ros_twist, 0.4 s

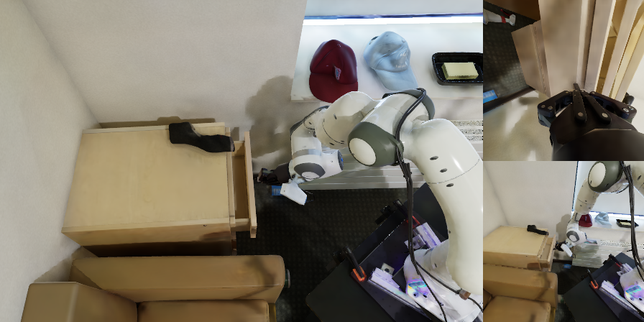R 601 129 -109, 55 56 -62, 42 46 78, 0. Camera 189 547 1196, 35 -29 -89, -64 -77 0

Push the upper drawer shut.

twist: {linear: {x: 0.043, y: 0.057, z: 0.000}, angular: {x: -0.01, y: 0.00, z: 0.00}}
gripper: {position: 0.000}
